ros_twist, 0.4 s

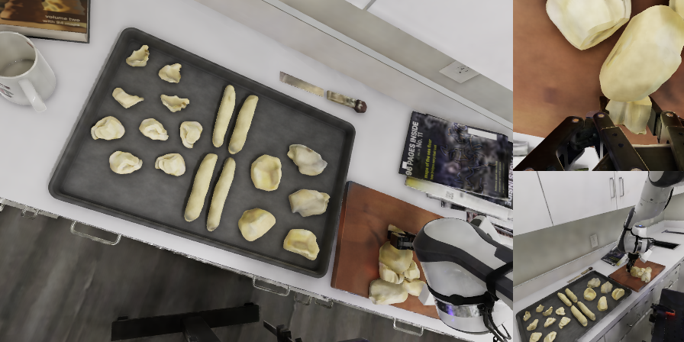R 422 -393 46, 23 -9 -97, 11 99 -6, 39. Camera 449 200 724, 19 -32 -93, -7 -95 32

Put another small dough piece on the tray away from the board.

twist: {linear: {x: -0.016, y: 0.007, z: 0.065}, angular: {x: 0.00, y: 0.00, z: -0.01}}
gripper: {position: 0.001}
